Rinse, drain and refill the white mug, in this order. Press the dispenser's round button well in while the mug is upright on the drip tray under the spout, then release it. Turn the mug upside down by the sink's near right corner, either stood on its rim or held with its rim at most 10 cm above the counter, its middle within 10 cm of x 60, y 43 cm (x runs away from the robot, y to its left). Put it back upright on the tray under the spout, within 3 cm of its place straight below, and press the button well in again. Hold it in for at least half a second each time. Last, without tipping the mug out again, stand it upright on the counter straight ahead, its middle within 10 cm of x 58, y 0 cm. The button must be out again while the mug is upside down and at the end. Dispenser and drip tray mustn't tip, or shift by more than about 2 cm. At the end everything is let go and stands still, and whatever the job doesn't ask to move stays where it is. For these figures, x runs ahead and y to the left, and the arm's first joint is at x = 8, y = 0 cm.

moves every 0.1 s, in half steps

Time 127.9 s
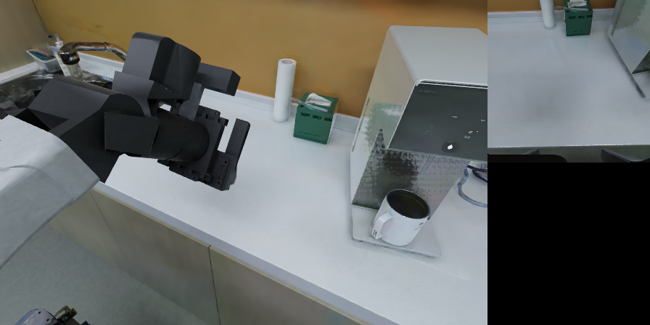C540 R487580339536564568588501452075

R528496496506500496460
R559490492512502493460
R579492483515502491469
R575504481510496493490
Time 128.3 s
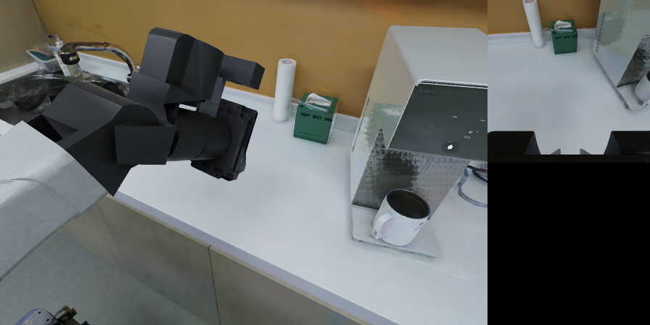C540 R499575338544554572585501447024

R563518484508492495506
R563522488508490495500
R565524488508492496500
R569522488508492496500
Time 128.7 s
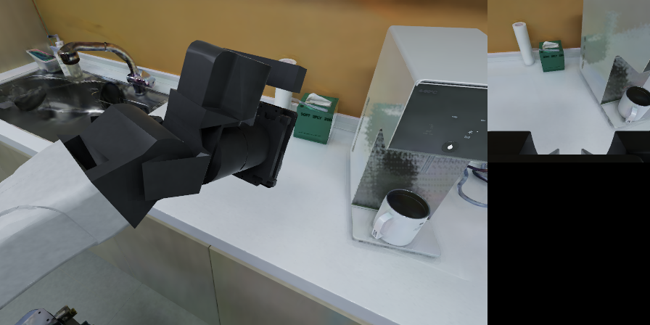C540 R512570335549542576584500446026

R544532495502492500500
R548544499500490502500
R560544500504492502500
R579540493506494500500
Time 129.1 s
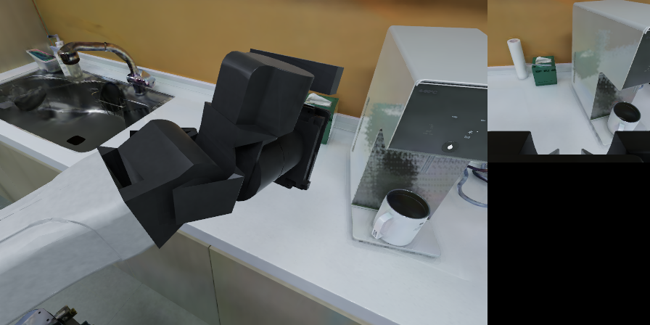C540 R523567333552533579584499446026

R552546495502494504500
R550546497502492504500
R560538498506494502500
R579538493510496501500
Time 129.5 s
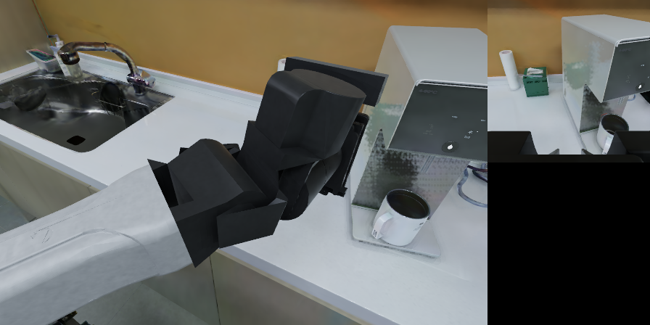C540 R534566331554524581584498445026

R556544495504496506500
R552544497506494506500
R560532498510494503500
R579528491514498501500
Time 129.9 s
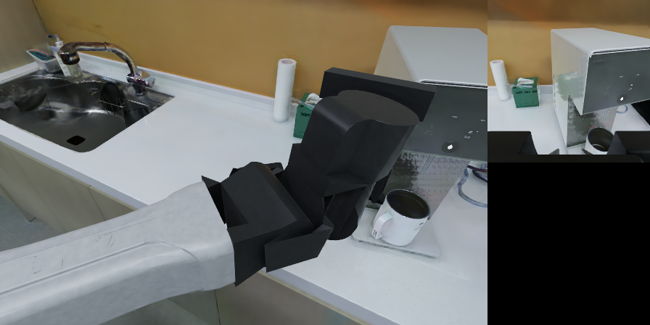C540 R545565330555515582584496445026

R557538493507498508500
R556532497509496509500
R564514498514496501500
R581506491516498497500
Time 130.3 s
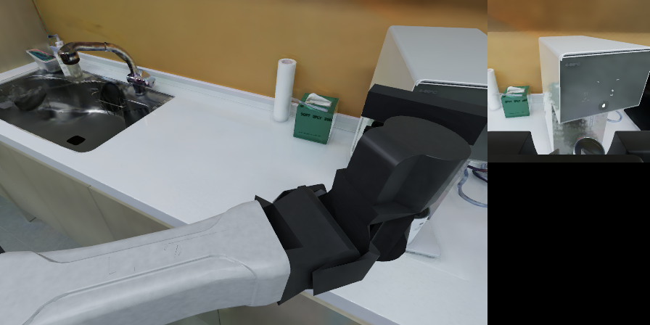C540 R556565328556507583583497444026

R559518494510498505500
R560522500512498507500
R568512504514498501500
R578510501516498499500
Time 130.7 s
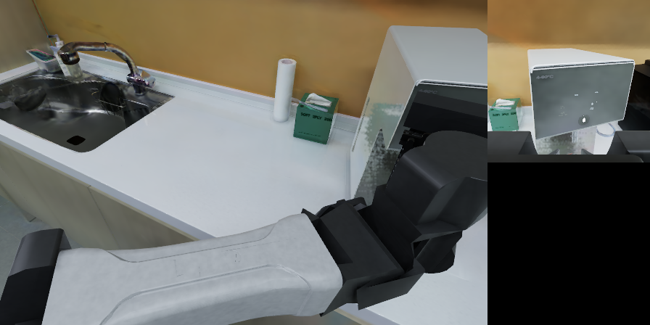C540 R567563327556497583583496444026

R556524499510498507500
R546530509503498510500
R541524519501498510500
R543518521500498508500
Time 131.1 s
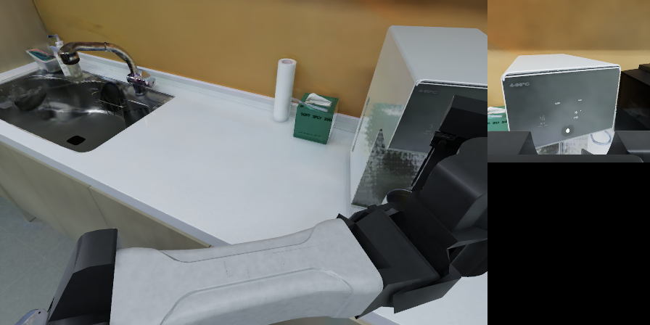C540 R575562328557494582582498443026

R539526518500498508500
R533534516499498510500
R527538518499498510500
R523536519499498510500
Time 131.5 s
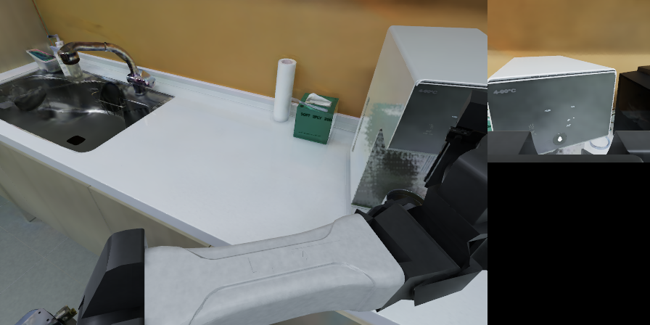C540 R579562329557494582582498443026

R519534521497498510500
R518534525497498510500
R516534529497498510500
R518538527497498510500
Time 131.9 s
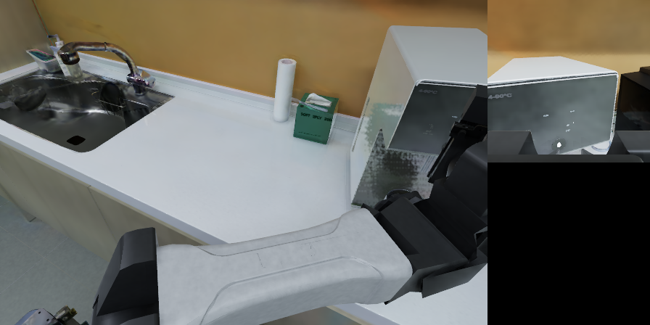C540 R580561331556494583583498444026

R517538521497500510500
R515540515498500508500
R513538513498500508500
R511538513498500508500
R511538513498500508500
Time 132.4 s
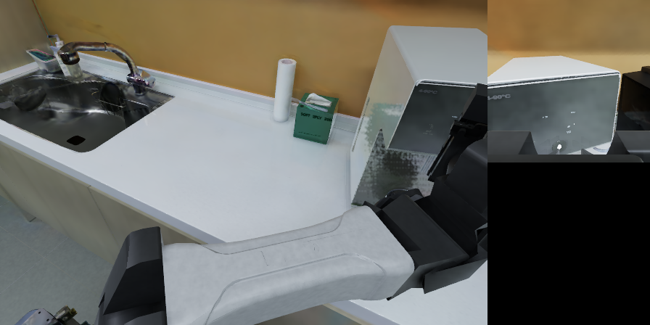C540 R581562332555494583583498444026

R511538513498500508500
R511532511500500508500
R508520506
R502508500
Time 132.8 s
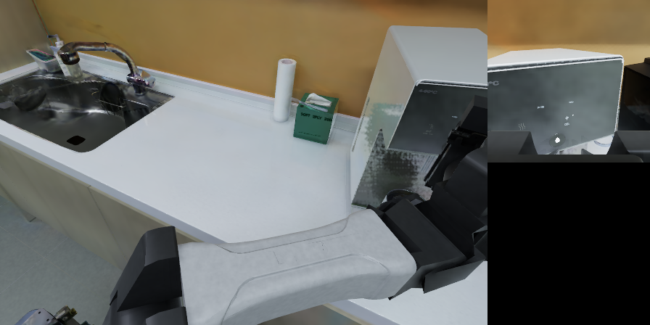C540 R582566333555497583583501445026

hold
R498496500
R498496500
R498496500
R498496500
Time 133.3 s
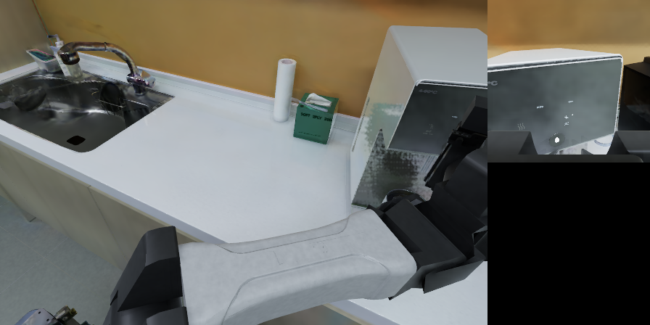C540 R582566333556497583583501444026

hold
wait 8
R492494507500500500473
R485490515500500500473
R485490515500500498485
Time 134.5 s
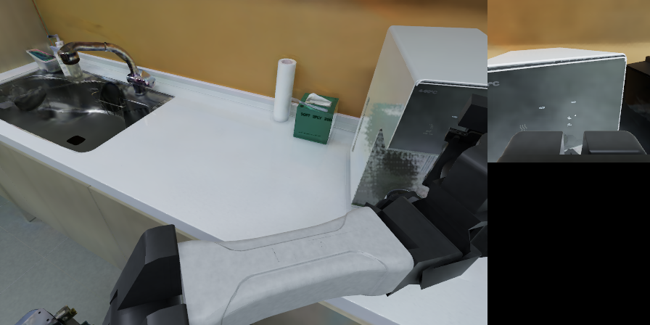C540 R582567335555497583583502445000

R489488513
R497488510
R500488504
R502488508
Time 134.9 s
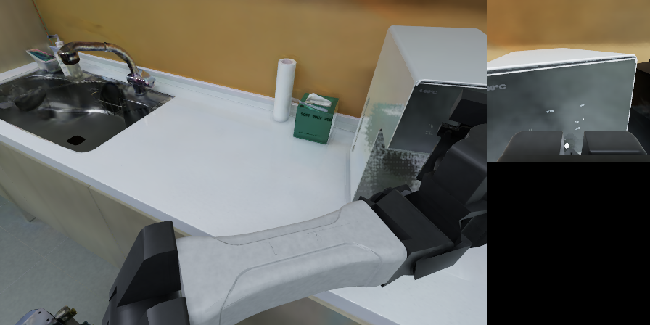C540 R581566337555497583583502445000

R503490510
R504492508
R507500510
R509506513
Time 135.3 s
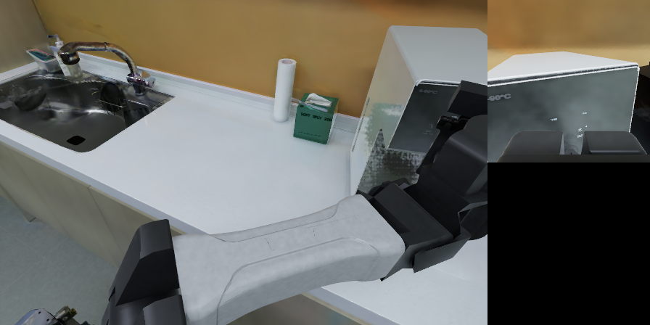C540 R581564338556496583583501444000

R509506513
R509512511
R507514508
R507514508
R507514508
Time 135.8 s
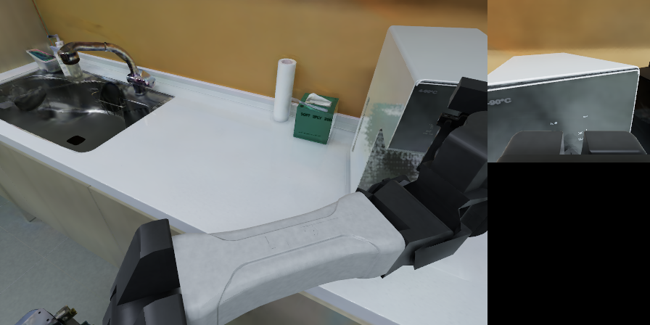C540 R581563338556496583583501444000

R507514508
R507512508
R507514508
R507512508
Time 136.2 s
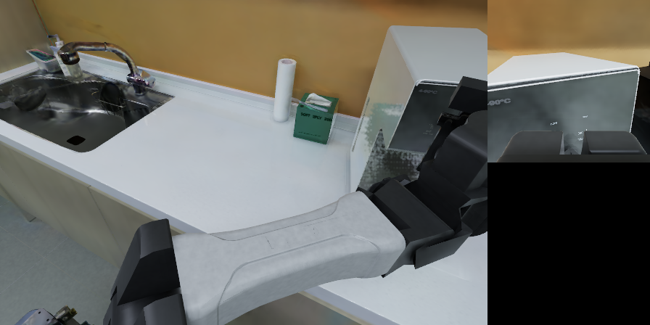C540 R581563338556496583583501444000

R507514508
R491518485498502500540
R474522464498504500540
R458550463498510502532
R446562469500514502511
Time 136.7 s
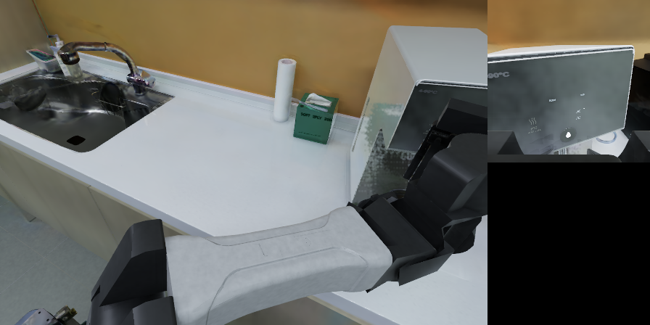C540 R578570336559497581581502441040

R452550473500518498500
R459554481500522498500
R465560488500524498500
R469568488500526498500
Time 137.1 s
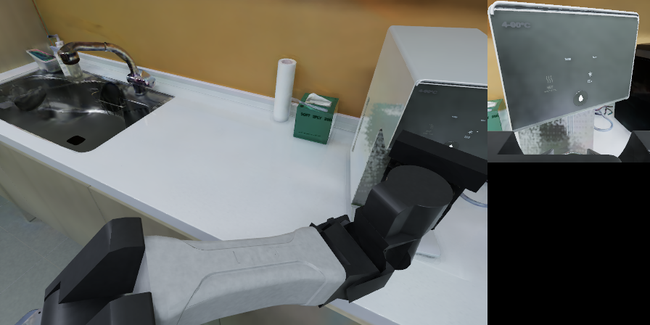C540 R572581336566495575576502434040

R471576486498528500500
R471578482498530500500
R471570480498530498500
R473568480498530498500
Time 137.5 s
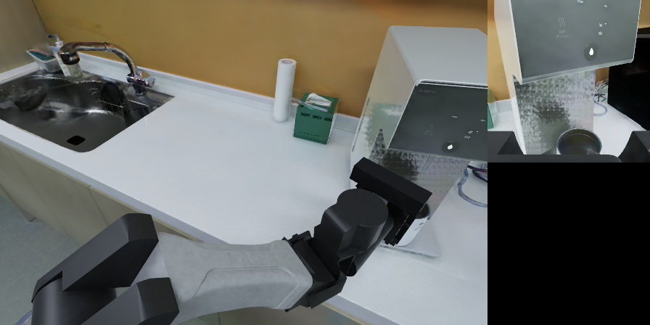C540 R568595337574495567567502426040

R477570479498530496500
R481574479498530498500
R487590477496530502500
R495602478494528506500
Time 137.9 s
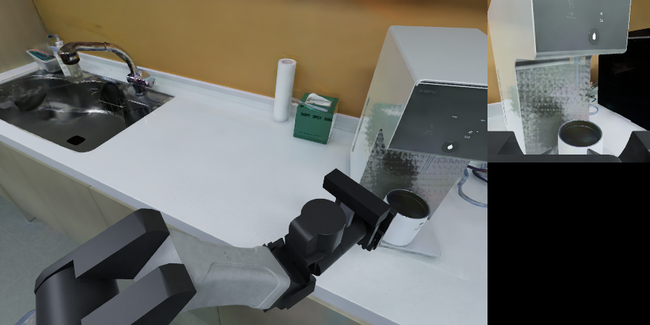C540 R565601338581489558558501419040

R497606478491524509500
R497592476492522507500
R497562478492516505500
R497554480492512504500
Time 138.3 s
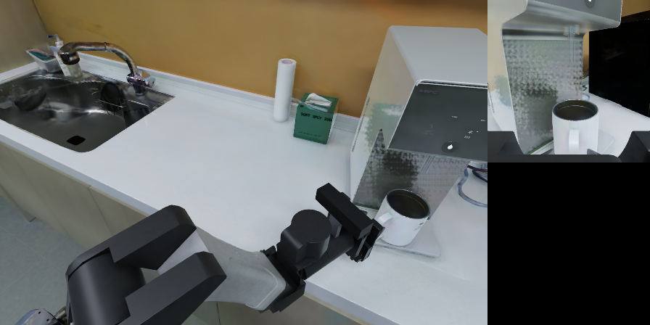C540 R565611337586491551551501414040

R497550480494508504500
R495554482494506506500
R493558484492506507500
R491552485494506506500
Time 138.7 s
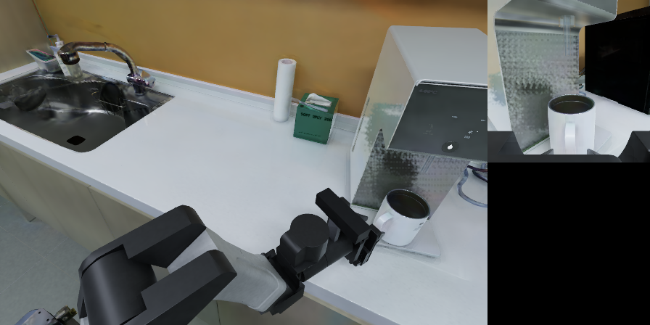C540 R566614337587491548549501413040

R491550485494504504500
R491552485492504505500
R491548483492504505500
R491540485492502505500
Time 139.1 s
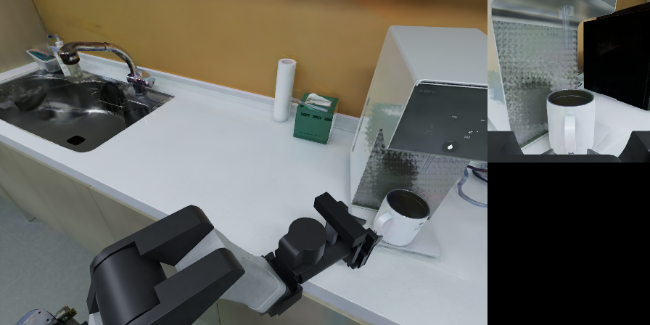C540 R566617337588491547547501412040

R491532485494502504500
R491530485494502504500
R491532485494502504500
R491532487494502506500
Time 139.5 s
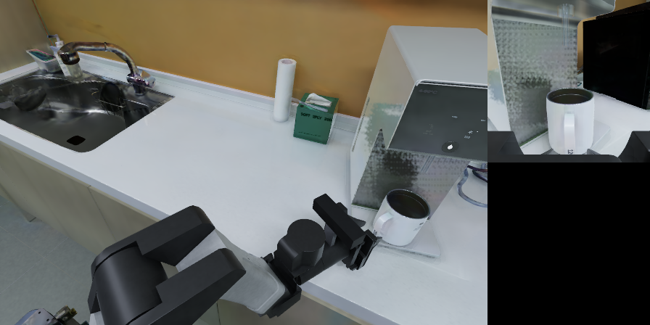C540 R566618336588491547547501412040

R493526490494502506500
R496514492
R498506494
R500502496
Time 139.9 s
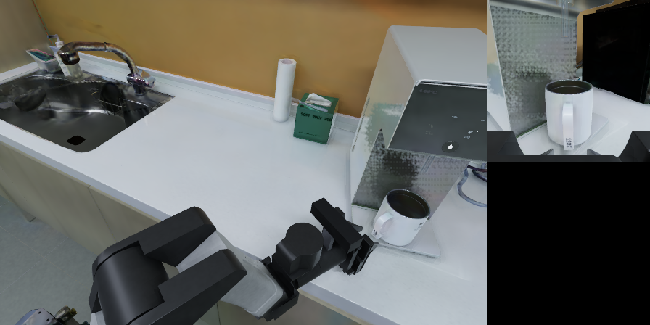C540 R565621335588494547547500412040

hold
hold
hold
hold
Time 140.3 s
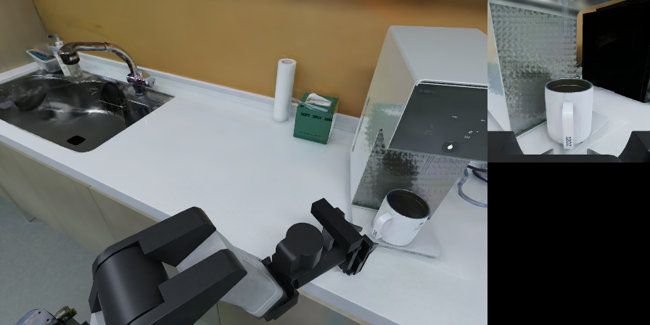C540 R565621335588494547547500412040

hold
R514496507
R525496516
R529492518502502496500
R533484520502502494500
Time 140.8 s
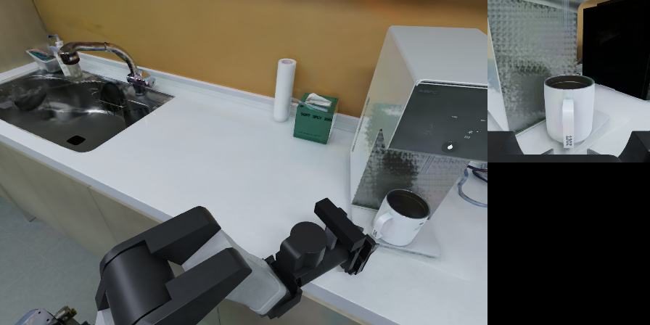C540 R567623336589496546546500411040

R533482518502502494500
R531480520
R527482518
R525484516
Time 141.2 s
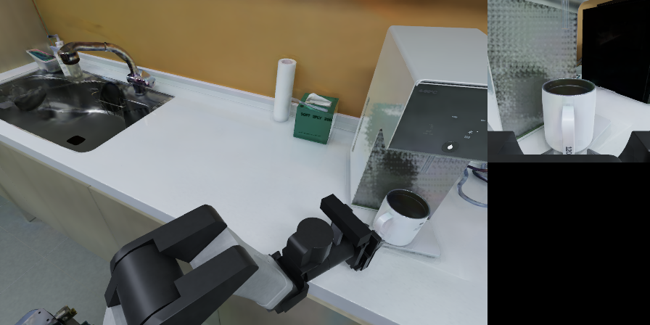C540 R570622338589496546546499411040

R525486518
R527486518
R523486515
R517484513
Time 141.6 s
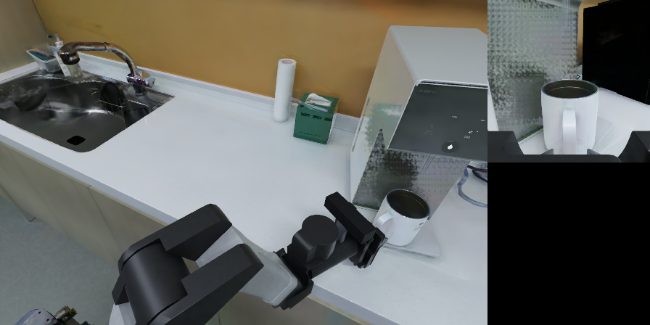C540 R572623339589496546546499411040

R515484509
R513484509
R513486509
R513486509
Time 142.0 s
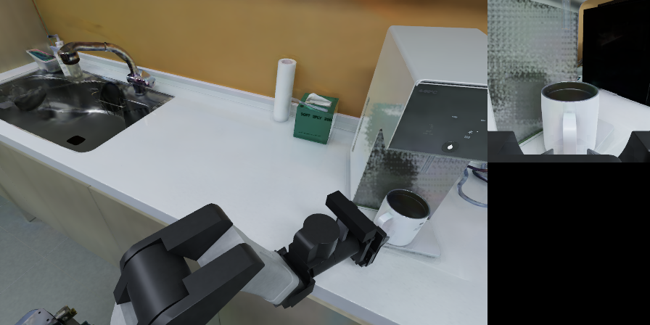C540 R573622340589495546546499411040

R510490507
R504494502
hold
hold
hold
